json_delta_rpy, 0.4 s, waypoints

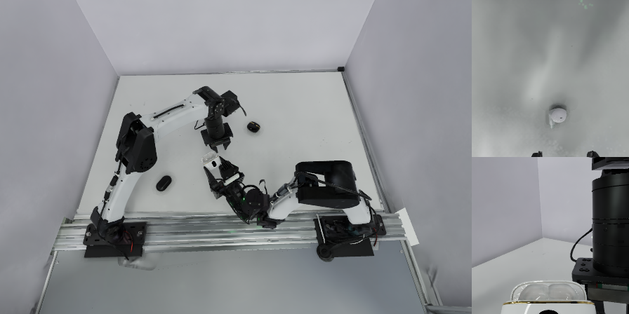R 163 56 188, 81 56 14, 57 -82 -4, 54. L 289 44 85, -11 -8 -99, 31 -95 4, 29. Camera -197 -12 876, 49 0 -87, -3 -100 -2

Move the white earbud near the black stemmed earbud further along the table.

{"right": {"rotation": {"roll": -0.1, "pitch": -0.1, "yaw": 0.0}, "grip": 0.46}, "left": {"position": {"x": -11.7, "y": -7.2, "z": -11.8}, "rotation": {"roll": 1.3, "pitch": 1.9, "yaw": -1.4}}}
